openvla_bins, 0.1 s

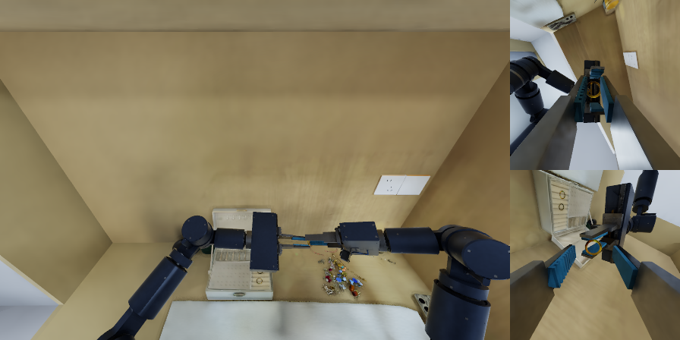R 168 205 508, -87 18 46, -48 -54 -69, 46. L 148 217 518, 100 5 -1, 5 -80 60, 16. Base. Camera 716, 0 -85 -52

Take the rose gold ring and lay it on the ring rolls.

129 128 128 128 128 129 125 128 128 128 128 128 128 32 128 128 128
